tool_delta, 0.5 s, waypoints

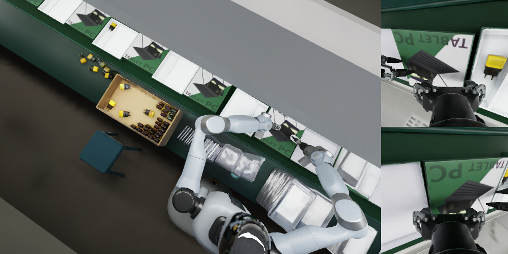R 698 1323 187, -3 84 54, -77 -37 52, 103. L 552 1312 283, 51 84 18, -78 37 50, 103. Camera 1368, 0 98 19, 100 0 0

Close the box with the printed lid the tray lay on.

R501500500500500500499 L504506502500502501500
